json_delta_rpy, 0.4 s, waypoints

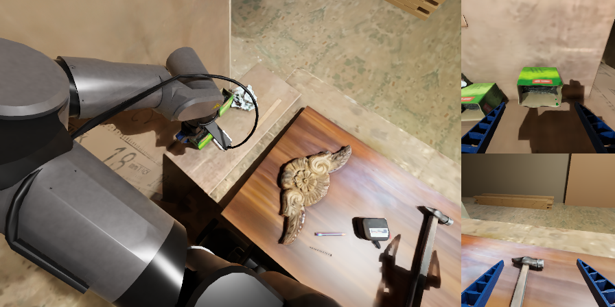R 432 -322 168, 92 24 -30, 25 -97 0, 101. L 232 505 121, 1 12 -99, -100 5 -1, 100. Camera 86 258 726, 23 18 -96, 64 -77 0

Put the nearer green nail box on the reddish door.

{"left": {"position": {"x": 1.0, "y": 2.8, "z": -35.7}, "rotation": {"roll": 0.0, "pitch": 0.3, "yaw": 0.4}, "grip": 1.00}}
